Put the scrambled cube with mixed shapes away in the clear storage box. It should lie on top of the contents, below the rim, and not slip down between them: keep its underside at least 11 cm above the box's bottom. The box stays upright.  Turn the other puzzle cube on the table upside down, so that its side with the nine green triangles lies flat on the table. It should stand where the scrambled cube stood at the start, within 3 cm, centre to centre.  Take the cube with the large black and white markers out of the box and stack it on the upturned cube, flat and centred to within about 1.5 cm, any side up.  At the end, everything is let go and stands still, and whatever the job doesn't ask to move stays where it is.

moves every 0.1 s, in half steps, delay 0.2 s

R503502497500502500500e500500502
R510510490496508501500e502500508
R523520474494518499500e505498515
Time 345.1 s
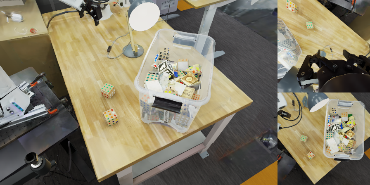C551 R439620450497598517417488554088e340528378

R537534457488530501500e510498526
R550548440484540500500e516498535
R560562423479550499500e526500541
R568576409477558499500e535500545
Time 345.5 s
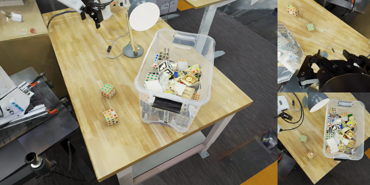C551 R441622446498599515422489562088e341528379

R569586396475564499500e545502545
R568596384475570499500e557506543
R564604375476576501500e568508536
R558612368478580501500e578512527
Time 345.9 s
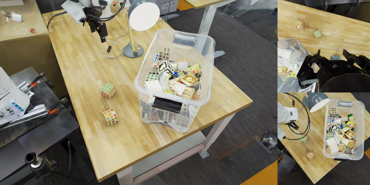C551 R450633432500600505443496582088e346528385

R549616364480582502500e586516516
R539618364482584504500e588520501
R530618368486584503500e591522486
R520618372490584502500e589526470
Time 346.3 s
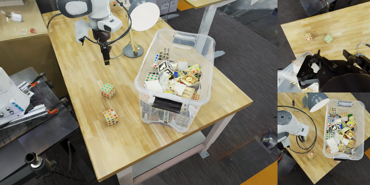C551 R458649412498600495480505598088e356530388

R512614380494584501500e585528450
R503610388498586500500e579530433
R500604400502584500500e570532421
R498592416506580499500e558532413
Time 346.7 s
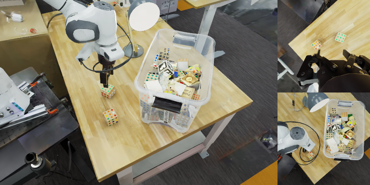C551 R461666393493599491521510597088e368533385

R497578433508576498500e546532412
R500564447510572498500e531532411
R502552456509566496500e519530414
R504540464511558495500e511526420
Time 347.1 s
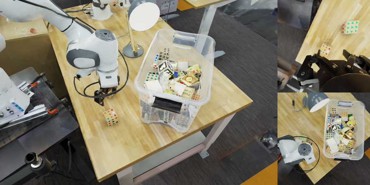C551 R459680378490599498558508581088e376538373

R506530472511552495500e504524427
R506522480509544496500e498520439
R507514486507534496500e495516452
R507508494503524497500e497510468
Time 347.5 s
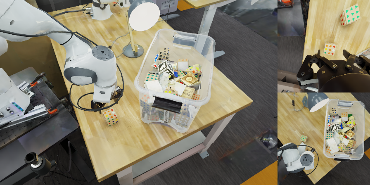C551 R460686372492600506579503561088e378541362

R506502499502514498500e496506482
R505500503500508498500
R505498503
R502496502
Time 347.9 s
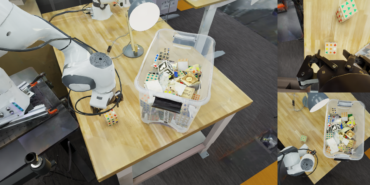C551 R460688370494599510586500552088e378543356

hold
hold
hold
hold
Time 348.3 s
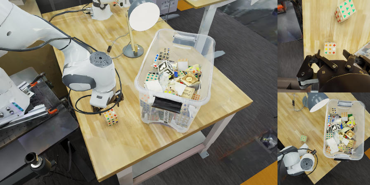C551 R460688371494599509586500551088e378543356

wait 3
R498510500
R500518500
R500544500
R502568500
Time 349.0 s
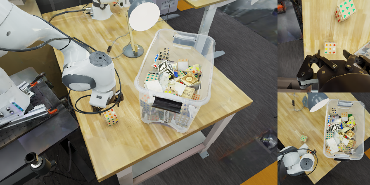C551 R460688371495599509586500550088e378544356

R502586500
R505594503
R509578502
R512560499
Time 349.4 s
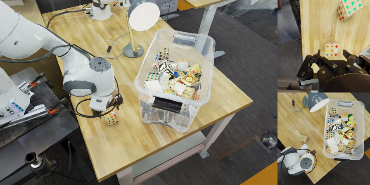C551 R459695371495600509586500550088e381547353

R516536496
R515518495
R515508493
R513506493
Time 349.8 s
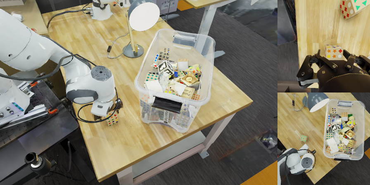C551 R459704372495599510586499550088e386552350

R510506491496500501460
R510508491496500501460
R509506494498500500460
R505504497498500500460
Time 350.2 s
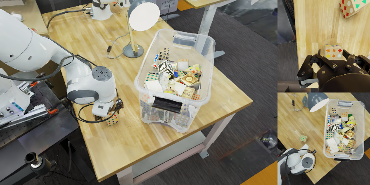C551 R460704371495599510587499550081e387553350

R504488499500498500460
R500470500500496502460
R500428500500488502460
R500386500500482502460
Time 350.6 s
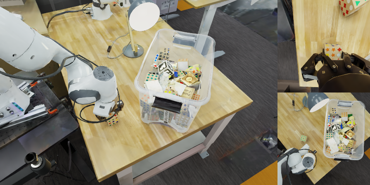C551 R461704371495599509586499550057e387552351

R497338497500472502490
R490306492498468502490
R483290489495464503490
R477288491495462503490
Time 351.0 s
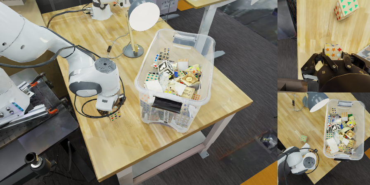C551 R465691372496599511583497556057e382547353

R475292491493460504490
R474298492493460504490
R480308494493462504490
R489316496493462504490
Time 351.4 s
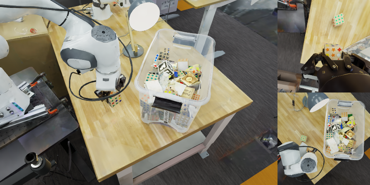C551 R467661373495599510573496569057e368535366

R509336504495462503490
R527352510499464504490
R556382520503464503490
R579404525505466505490
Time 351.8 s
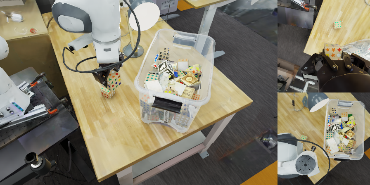C551 R469634372494600505560500580057e360531382

R612436534508466506490
R637460543514470507490
R652490548516474507490
R658512546518478508490
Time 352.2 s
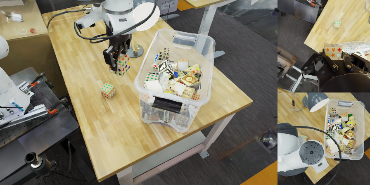C551 R480618376494600497545505589057e366534375

R642532540516482509490
R625540535512486509490
R592550524510490508490
R565552516510492506490
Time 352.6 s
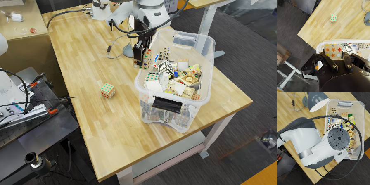C551 R502619382493600499535503594057e387548362

R537558508507494505490
R518562500505496505490
R507562496505496503490
R507560496
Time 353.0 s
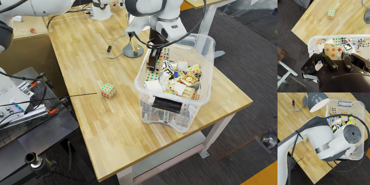C551 R511630385490600502532502595057e400560362

R505554497
R502546498
R498532498
R496520499
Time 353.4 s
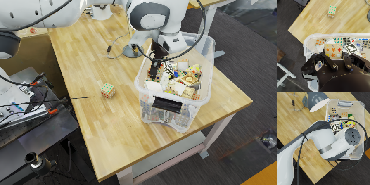C551 R513641385489599503532501595057e403564361

R496506499
R495498497
R497494497
R497492495
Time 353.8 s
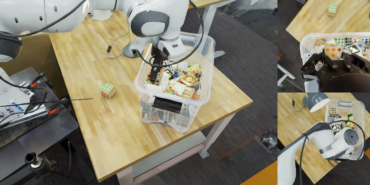C551 R513645385489599503531501595057e404565360

R497492495
R495492497
R495492495
R493492497
R491492498
R492492502
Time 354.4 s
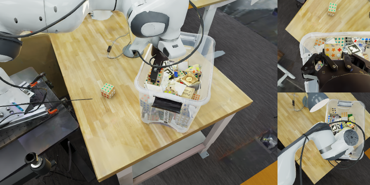C551 R513645385489599503531500595057e403565360

R495494503
R497496503
R498498502
hold
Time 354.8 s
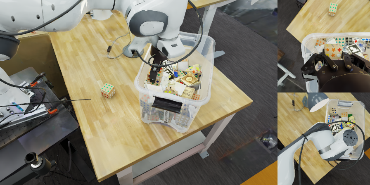C551 R513644384490599502531501595057e402564360

hold
hold
hold
hold
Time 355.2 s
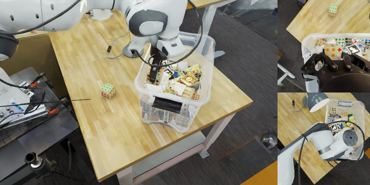C551 R512644384490599503530500595057e402563360

hold
R500506502
R499510504
R497524505
R495534505500502500490
R493548506
R493558504
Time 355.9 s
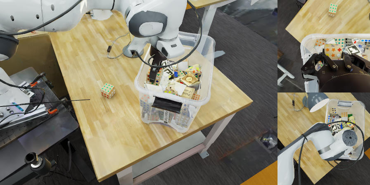C551 R512645385490599503530500595057e402563359

R495558503
R498556500498506500490
R502548500498508498490
R504540499496508499490
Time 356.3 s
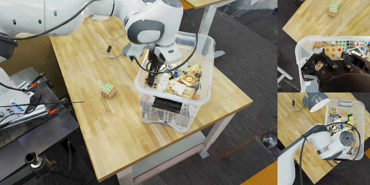C551 R510652386489599504529499596057e402564358

R505530497496506499490
R505522497496506499490
R507516496496506499490
R507512494496506499490
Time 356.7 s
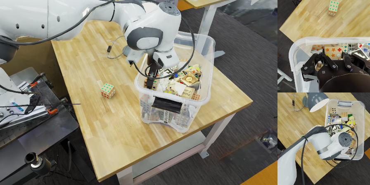C551 R510657387489599505529498596057e402565357

R507512494496506499490
R507512496496506499490
R507510496496506499490
R507510496496504499490
R506508499
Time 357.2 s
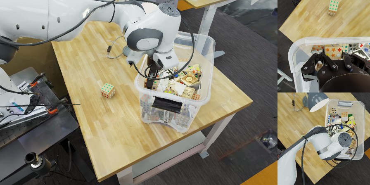C551 R510657386489599505531498595057e402565357

R504504501
R505504503
R504504501
R502502502
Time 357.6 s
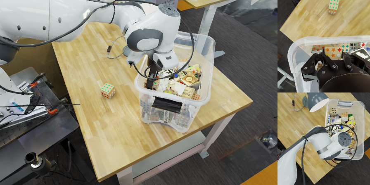C551 R510658386490599504532500595057e403565357

R502502502
R502502502
R502502502
R502502502
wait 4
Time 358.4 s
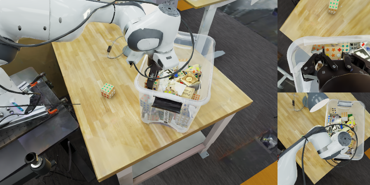C551 R511658386490599503532500595057e403565357

hold
R500502500500500502522
R500502500500500502522
R498502500500500502522
R498498498500500500514
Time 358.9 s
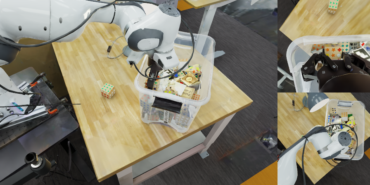C551 R511658386490599504532500595061e403566357

R499476496500500500505
R499458496
R497422497
R489390498
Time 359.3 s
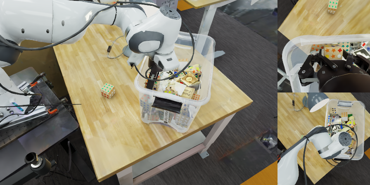C551 R511659386490599504532499595078e404566358

R479360505498494500500
R469342509500490500500
R450352515501482496500
R434372517503474493500
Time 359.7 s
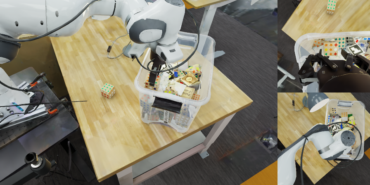C551 R513647386491600504533499594078e402564359

R411410522504466491505
R389444525504458489505
R376482530504452483506
R367510530501448479500
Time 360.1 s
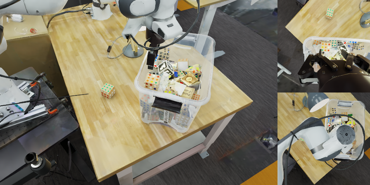C551 R509628391496600507522494597081e394554359

R363538527499448478500
R362560523497448478500
R369584517495448477500
R376604514495448477500
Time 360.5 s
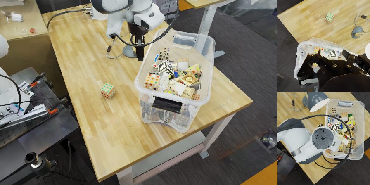C551 R496624399506599516495485599085e378543357

R388624511495448477500
R397634515499448478500
R405642517501448477500
R412640526505446476500
